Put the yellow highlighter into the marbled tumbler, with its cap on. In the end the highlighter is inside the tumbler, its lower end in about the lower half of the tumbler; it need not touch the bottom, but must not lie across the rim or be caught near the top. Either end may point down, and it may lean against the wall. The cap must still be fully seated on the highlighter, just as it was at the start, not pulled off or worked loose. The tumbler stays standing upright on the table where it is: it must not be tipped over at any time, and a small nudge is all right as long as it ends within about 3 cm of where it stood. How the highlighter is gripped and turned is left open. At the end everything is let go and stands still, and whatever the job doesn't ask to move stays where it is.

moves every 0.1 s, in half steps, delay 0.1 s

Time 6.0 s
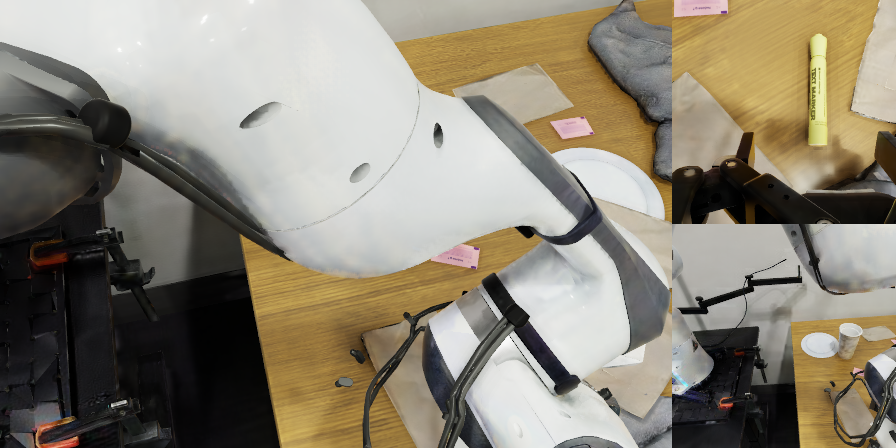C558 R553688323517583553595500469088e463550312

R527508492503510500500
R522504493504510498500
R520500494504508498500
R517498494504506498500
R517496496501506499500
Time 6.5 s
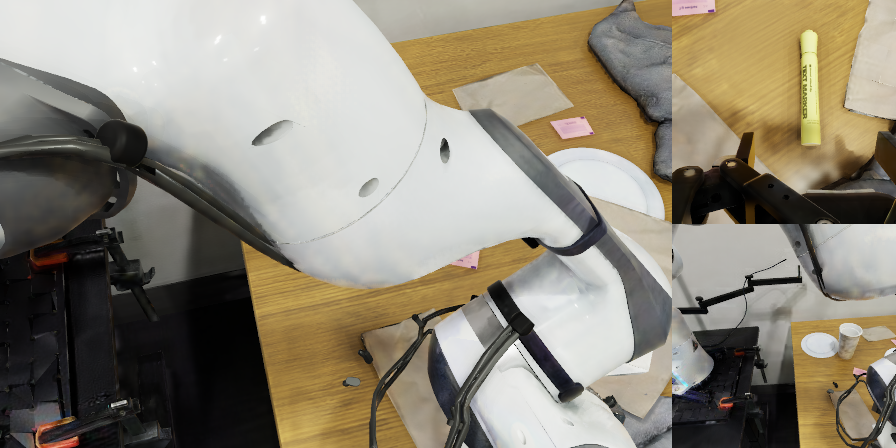C558 R555690322519583553594501466088e464552312

R515496498
R513498501
R508500500
R504500498
hold
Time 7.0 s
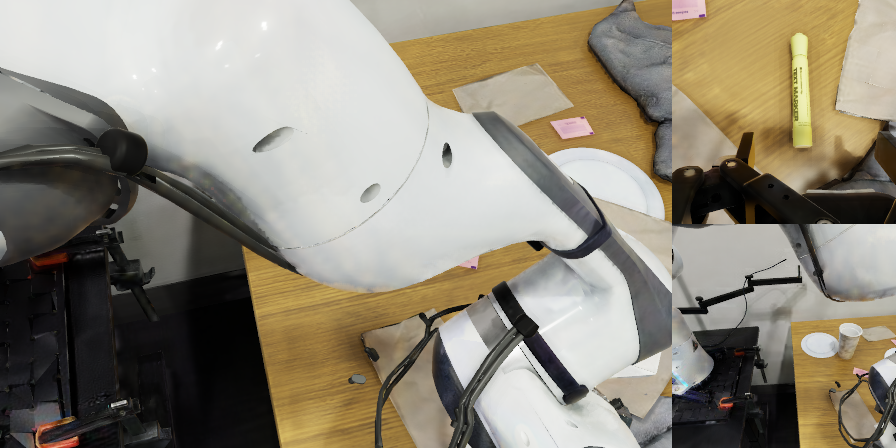C558 R557689322520582553593500464088e464553311

hold
hold
hold
hold
R499516513500500500460
R502528521500500500460
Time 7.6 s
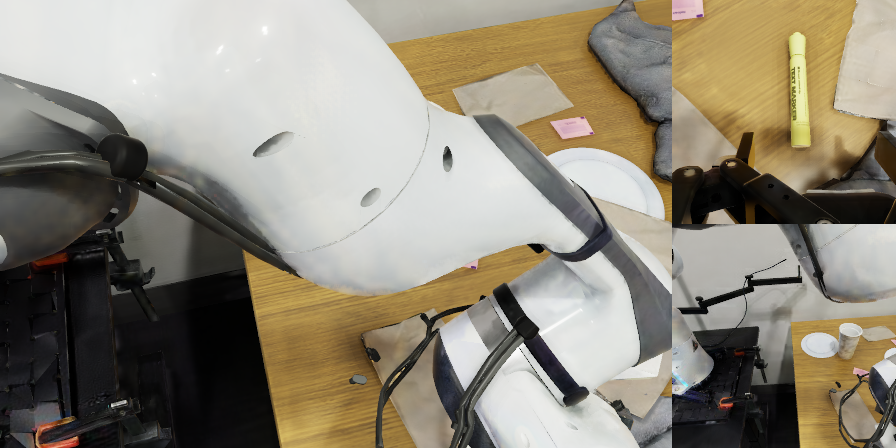C558 R557689322521582553593500464087e464553311

R502538527500500500460
R502534521500498500466
R503532511500498500475
R504528504499498499484
R504526501499498499493
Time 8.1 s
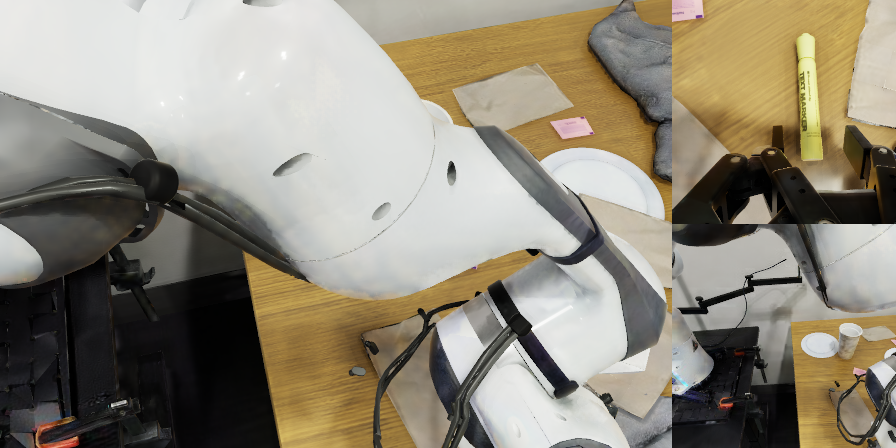C558 R557695326520582554593501463045e465557311

R504524501
R504522501
R504522501
R503522500
R501518501
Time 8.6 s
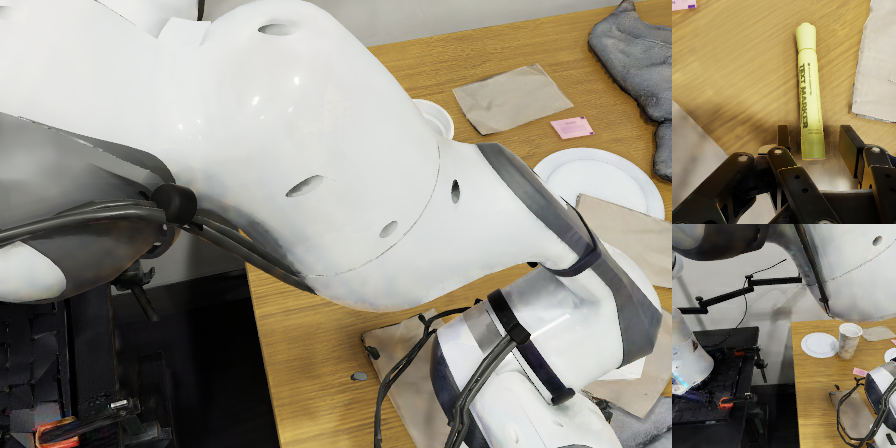C558 R557699326520582554593502463042e467560311

R501512501
R501506501
hold
hold
hold
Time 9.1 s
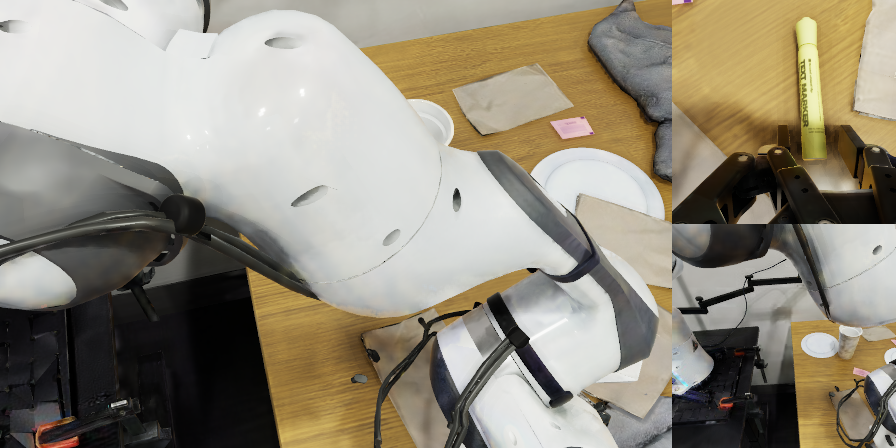C558 R557700326520582554593502463042e467561311

hold
hold
hold
hold
hold
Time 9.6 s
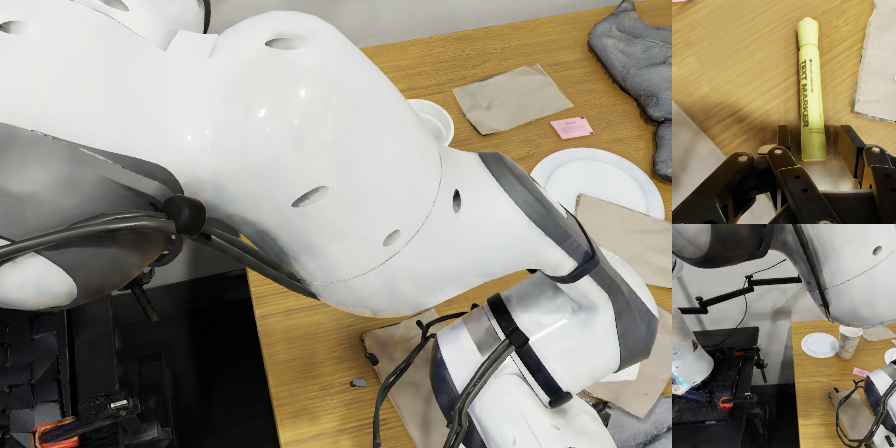C558 R557700326520582554593500464042e467561311

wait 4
R500500497500500500460
R500500497500500500460
R500500497500500500460
R500500500500500500470
R500500500500500500479
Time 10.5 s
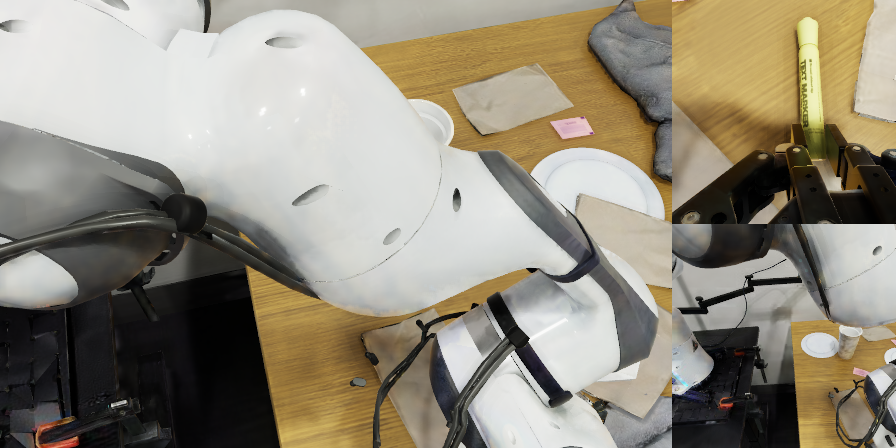C558 R557701326520582554593500464019e467561312

R500500500500500500483
R500500500500500500483
R500500500500500500483
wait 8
R497456506486500506490
R493410510471500511490
R485370525460500517490
R471342544453502519490
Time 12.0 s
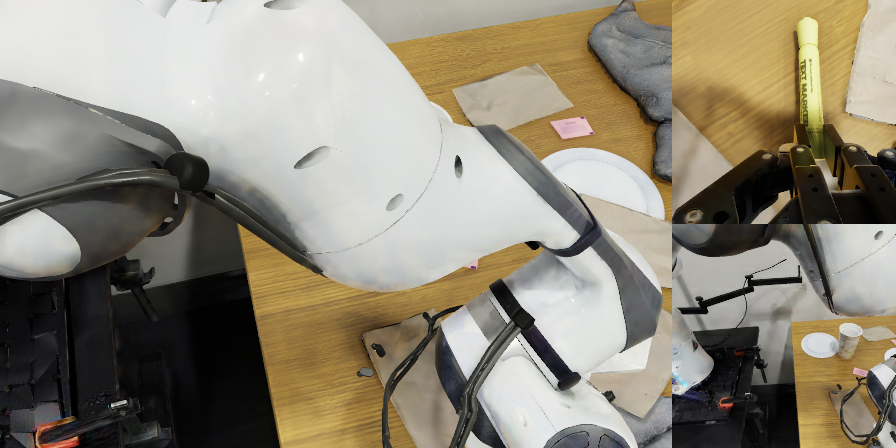C558 R559696325519586548594500465017e466558317

R453338557451502520490
R437346562451504520490
R425362564453506522490
R419374567453506522490
R414386573453506525490
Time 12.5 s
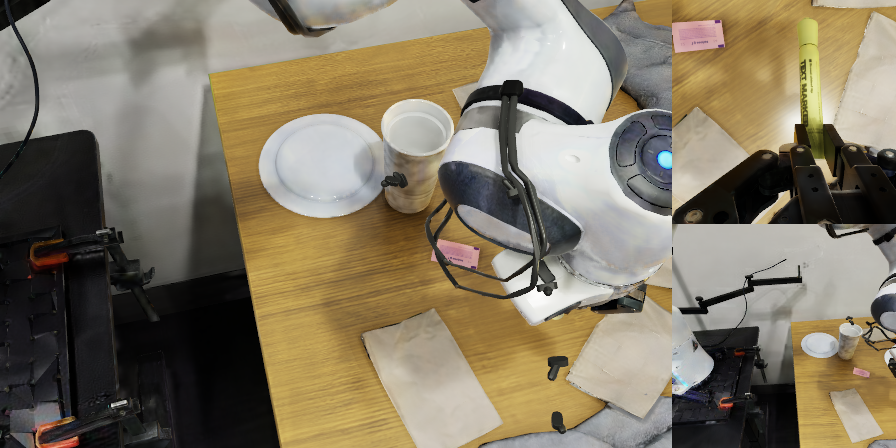C558 R557669339509598519594498466017e455539339

R414392576453506525490
R415402580453506522490
R420408581453506522490
R431422572457506517490
R446434562461506516490
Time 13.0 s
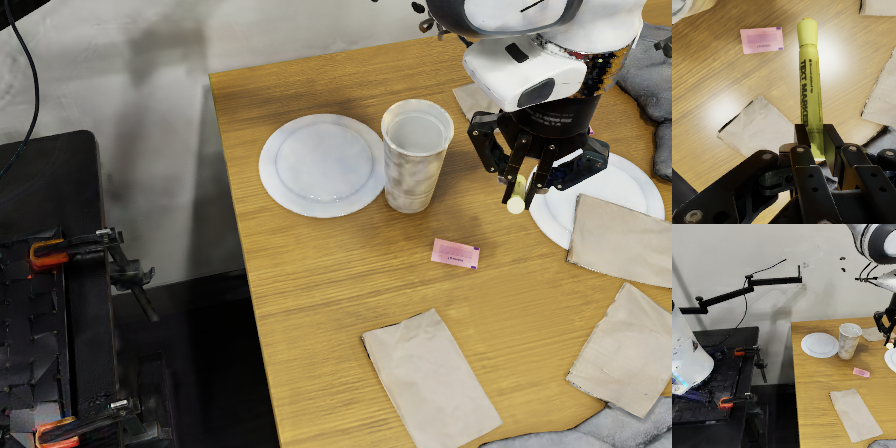C558 R546651357498600493594500467017e442530354

R455444551462506514490
R471462522472506510490
R477468525472506510490
R476472529469506510490
R472468545465506511490
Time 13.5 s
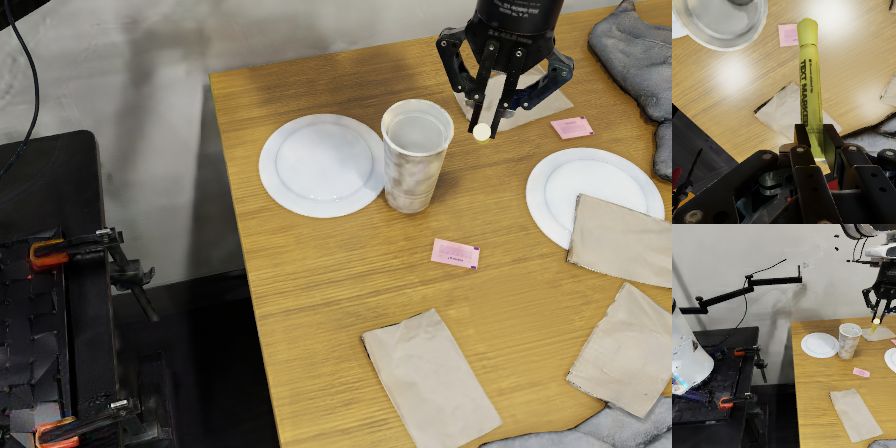C558 R536641372489596474594501466017e436531362

R482476535471504508490
R482478543469502507490
R481480545468504508490
R479478549465504508490
R486482539470504505490
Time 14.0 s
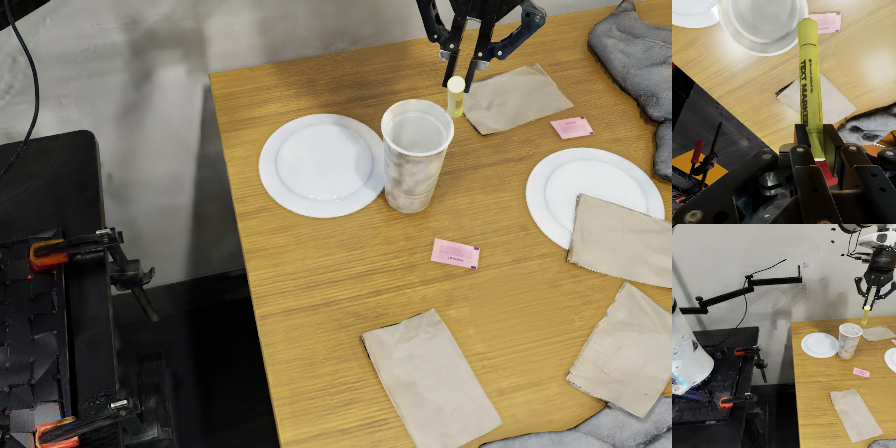C558 R529636384483590459594502465017e435537369

R490488534473502505490
R494492527476504505490
R495492523478504507490
R498492520480504504490
R501494514482504502490
